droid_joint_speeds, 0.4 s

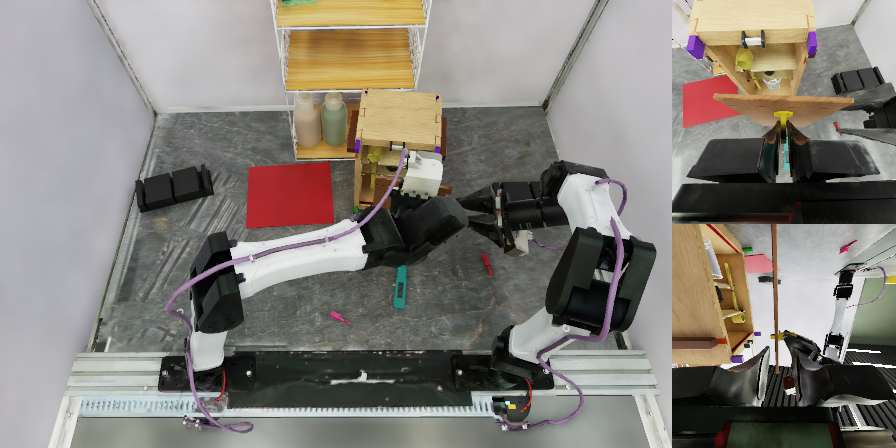R joints -18 91 65 -79 -60 74, 265 -210 206, 14 87 -47, -99 16 0, 34. L joints -72 110 101 -36 -53 -39, 268 -111 229, 89 -16 -43, -17 -99 0, 8. Camera -189 12 955, 50 2 -87, 0 -100 -3

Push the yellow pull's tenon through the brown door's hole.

[0.00, 0.00, 0.00, 0.00, 0.00, 0.01, 0.59, 0.00, 0.00, 0.00, 0.00, 0.00, 0.00, 1.00]
